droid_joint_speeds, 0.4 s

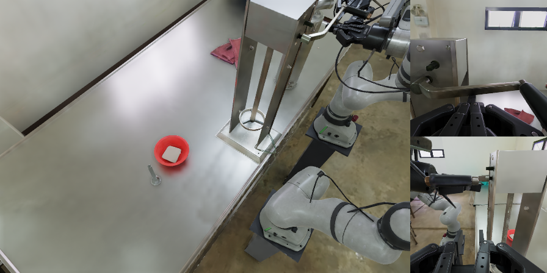R joints 14 -75 -35 -140 40 80 -75, 168 -254 624, 7 96 -28, 100 -7 0, 30. L joints -16 -58 -50 -122 29 122 -72, 185 -118 671, 98 -4 -18, -4 -100 1, 0. Camera 86 706 1198, 31 -42 -85, -81 -58 -1

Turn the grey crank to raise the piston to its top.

[0.00, 0.00, 0.00, 0.00, 0.00, 0.00, 0.00, 0.66, -0.05, 0.05, 0.27, 0.26, 0.01, -0.13, 0.33, 1.00]
